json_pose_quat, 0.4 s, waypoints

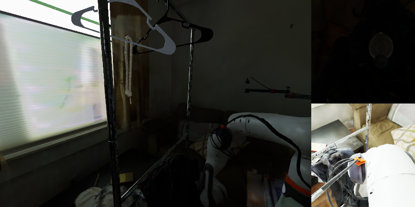R 384 -220 -130, 6 -4 -100, -19 98 -5, 52. Camera 198 589 824, 59 -79 -19, -80 -60 0
{"arm": {"position": [0.384, -0.220, -0.130], "rotation": [0.029, -0.094, 0.995, -0.021], "gripper": 0.052}}

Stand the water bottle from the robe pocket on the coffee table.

{"arm": {"position": [0.380, -0.217, -0.133], "rotation": [0.027, -0.093, 0.995, -0.019]}}
